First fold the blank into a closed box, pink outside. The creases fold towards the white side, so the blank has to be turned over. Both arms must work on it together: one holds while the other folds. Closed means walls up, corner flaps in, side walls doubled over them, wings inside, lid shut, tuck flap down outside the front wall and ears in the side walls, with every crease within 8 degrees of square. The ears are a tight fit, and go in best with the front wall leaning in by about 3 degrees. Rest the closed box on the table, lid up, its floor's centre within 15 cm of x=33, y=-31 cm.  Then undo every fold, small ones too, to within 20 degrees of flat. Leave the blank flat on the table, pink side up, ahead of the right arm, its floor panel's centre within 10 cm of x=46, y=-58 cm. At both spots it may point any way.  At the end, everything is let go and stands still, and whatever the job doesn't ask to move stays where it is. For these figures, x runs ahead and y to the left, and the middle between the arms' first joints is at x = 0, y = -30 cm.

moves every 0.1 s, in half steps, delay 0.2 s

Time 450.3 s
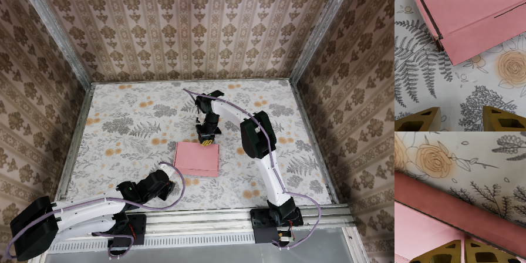C560 R509727362480592466593529523000 L471729322530579554588499452027

R508538463486500489500 L495474534536450495500
R508538463487500488500 L502468534544456485500
R508538463486500489500 L510466533550460480500
R508538463486500489500 L512470527543468483500
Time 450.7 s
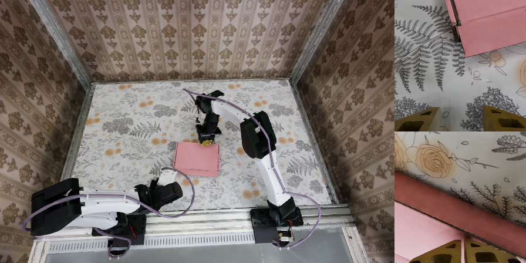C560 R509727362480592466593529523000 L470732322515575565595508469027

R508538463486500489500 L511470526547470481500
R508538463487500488500 L512468524552472474500
R508538463486500489500 L510470520546478479500
R508538463486500489500 L503470520533482483500
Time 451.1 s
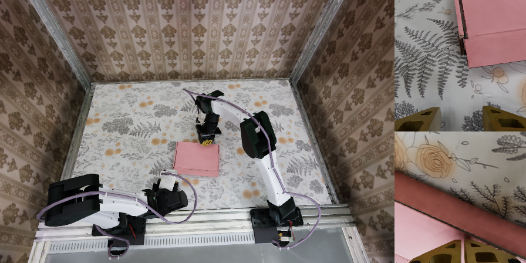C560 R509727362480592466593529523000 L472732324509561578598508482027

R508538463486500489500 L494468518525486487500
R508538463486500489500 L490474513520490493500
R508538463486500489500 L489480512517492498500
R508538463487500488500 L488482509516492499500
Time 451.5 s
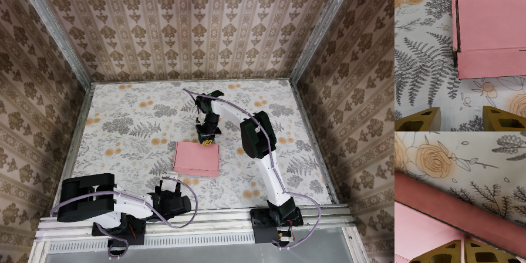C560 R509727362480592466593529523000 L474731325510554584599502487027

R508538463487500488500 L488486506513494500500
R508538463486500489500 L489490504509496502500
R508538463486500489500 L490496503506498502500
R508538463486500489500 L496496502
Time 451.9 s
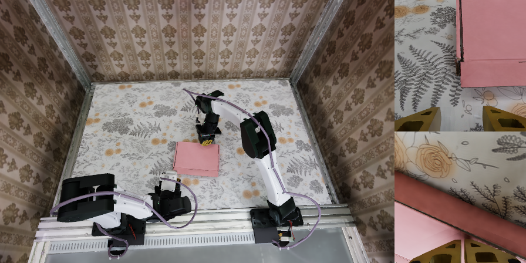C560 R509727362480592466593529523000 L473729326508549587599502490027

R508538463487500488500
R508538463486500489500
R508538463486500489500
R508538463486500489500
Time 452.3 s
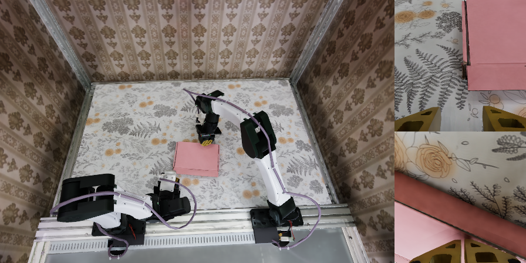C560 R509727362480592466593529523000 L473728326507548587600502490027

R508538463487500488500 L505508504
R508538463487500488500 L508514509
R508538463486500489500 L509522514
R508538463486500489500 L510528517
R508538463486500489500 L508520513
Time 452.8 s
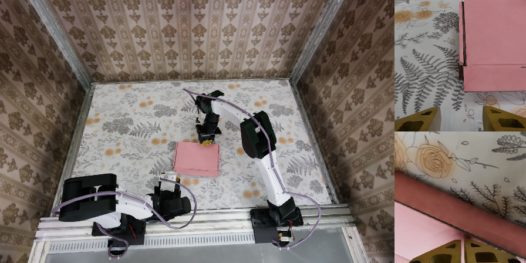C560 R509727362480592466593529523000 L474729326508547588599501490027

R508538463487500488500 L510512507
R508538463487500488500 L509506512
R508538463486500489500 L506510519496504502500
R508538463486500489500 L503512525495502504500
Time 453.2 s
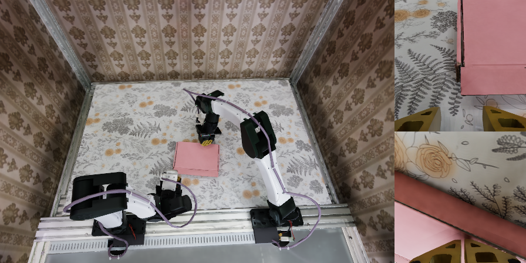C560 R509727362480592466593529523000 L474731328508546588600501490027

R508538463487500488500 L506514525495504504500
R508538463487500488500 L510508520496504502500
R508538463486500489500 L512502521
R507538465486500489500 L513500522
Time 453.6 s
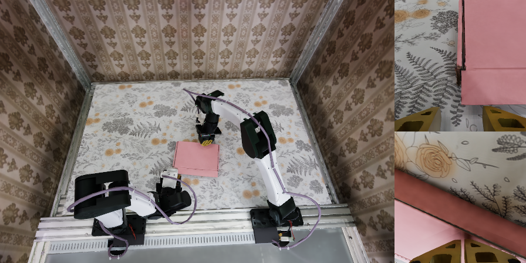C560 R509727362480592466593529523000 L474732331507548588599504490027

R507538465486500489500 L513498525
R507538465486500489500 L513502522
R507538465486500489500 L512504517496504499500
R507538465486500489500 L513506512496506499500
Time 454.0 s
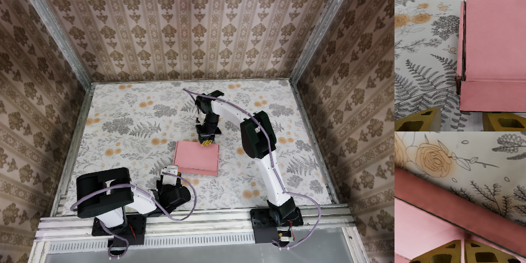C560 R509727362480592466593529523000 L474731334506547588600503491027

R507538465486500489500 L513506512496506499500
R507538465486500489500 L514506511496506499500
R507538465486500489500 L512506507496506499500
R507538465488500489500 L511506506496504499500
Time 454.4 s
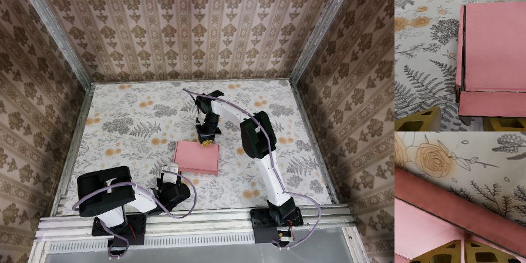C560 R509727362480592466593529523000 L474731336506547588600503491027

R507538465486500489500 L512506504496504499500
R507538465486500489500 L509508504496504499500
R507538465486500489500 L509508504496504499500
R507538465486500489500 L510506503
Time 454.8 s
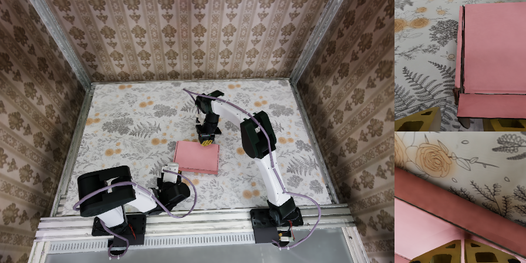C560 R509727362480592466593529523000 L474731336507547588600503491027

R507538465486500489500 L509502502
R507538465486500489500 L509498502
R507538465486500489500 L506498502
R507538465486500489500 L506496502
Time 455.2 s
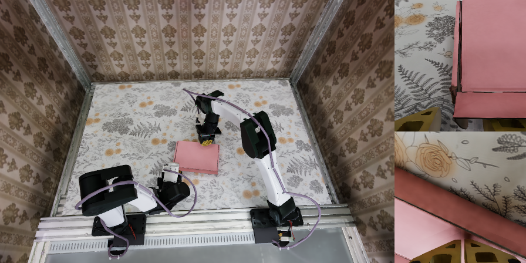C560 R509727362480592466593529523000 L475733336508548587599503489027

R507538465486500489500 L503496502
R507538465487500488500
R507538465488500489500
R507538465486500489500
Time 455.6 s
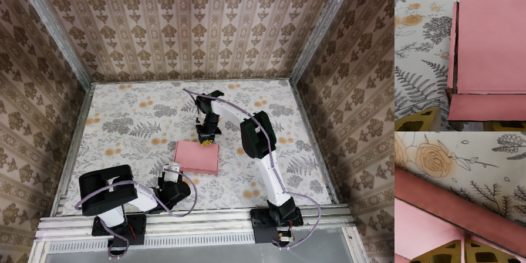C560 R509727362480592466593529523000 L476732336509548587599502489027

R507538465486500489500 L498498499
R507538465487500488500 L498494499
R507538465486500489500 L497492498500502500500
R507538465487500490500 L497490498
R507538465486500489500 L497490498
R507538465486500489500 L495492496
R507538465486500489500 L493496500
R507538465487500488500 L493498502
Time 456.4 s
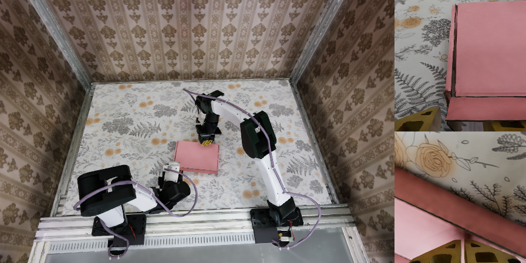C560 R509727362480592466593529523000 L476731336509548587599502488027

R507538465487500488500 L495498504
R507538465486500489500 L495496504
R507538465486500489500 L498496503
R507538465486500489500 L499496504
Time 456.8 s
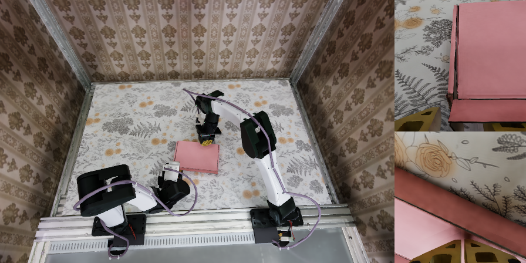C560 R509727362480592466593529523000 L476732337509549587599503488027

R507538465487500488500 L500494503
R507538465487500490500 L500494503
R507536465486500489500 L500494503
R507538465486500489500 L500494503
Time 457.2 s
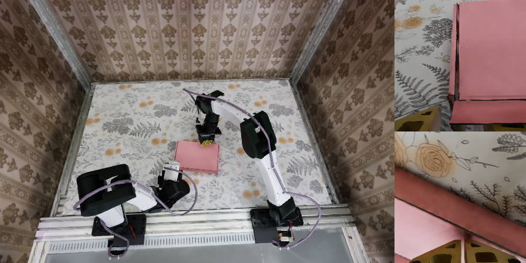C560 R509727362480592466593529523000 L475732337509549587599504488027

R507538465486500489500 L500494503
R507538465486500489500 L500494503
R507538465487500488500 L500494503
R507538465488500489500 L500494503
R507538465486500489500 L500494503
R507538465486500489500 L502494501
R507538465486500489500 L502494501
R507538465487500490500 L500494500
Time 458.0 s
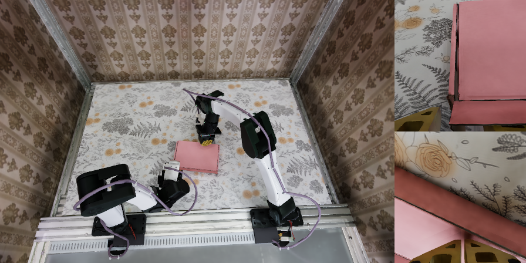C560 R509727362480592466593529523000 L475732337509550586599504487027

R507538465487500490500 L500494500
R507538465486500489500 L500494500
R507538465486500489500 L500494500
R507538465487500490500
R507538465486500489500
R507538465486500489500
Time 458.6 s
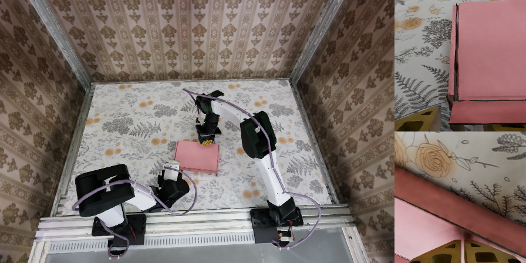C560 R509727362480592466593529523000 L475731337510549586599503487027

R507538465486500489500
R507538465487500490500
R507538465486500489500 L497498498
R507538465486500489500 L495498494
R507538465486500489500 L494496491
R507538465486500489500 L491498488
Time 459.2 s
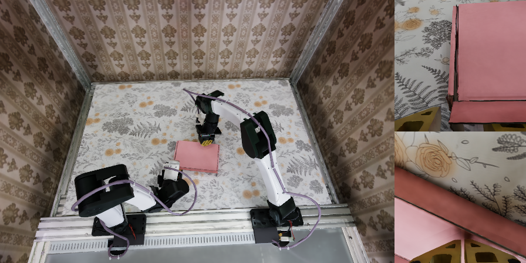C560 R509727362480592466593529523000 L475731337510549587599502487027

R507538465488500489500 L488498489500504507500
R507538465488500489500 L486502489498508513500
R507538465487500488500 L484504488497512518500
R507538465487500488500 L484508488498514523500
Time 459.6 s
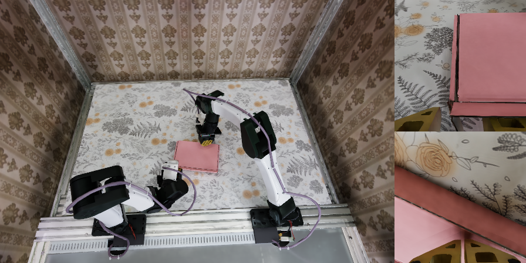C560 R509727362480592466593529523000 L475728337511546588599499488027

R507538465486500489500 L487514488495514524500
R507538465486500489500 L491518488493512520500
R507538465487500488500 L493520490492508517500
R507538465487500488500 L494524488491508516500
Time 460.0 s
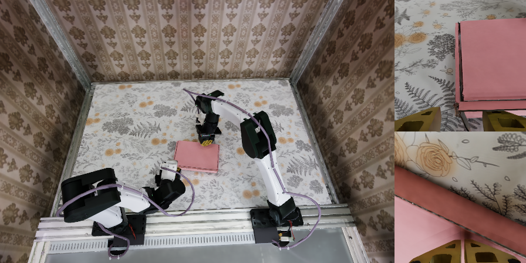C560 R509727362480592466593529523000 L474726337513545588599502485027

R507538465486500489500 L494524488491508516500
R507538465486500489500 L494524488491508516500
R507538465487500488500 L493524490492508514500
R507538465487500488500 L494520491494506511500
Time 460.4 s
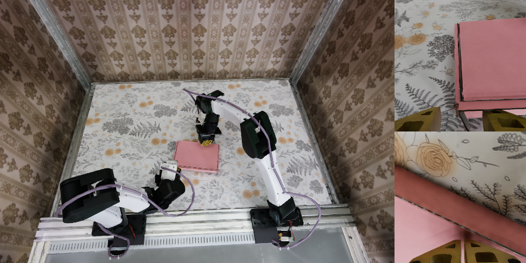C560 R509727362480592466593529523000 L474726337513546588599504484027

R507538468487500490500 L495514494495504506500
R507538468487500490500 L497510498
R507536468487500490500 L496506499
R507536468487500490500
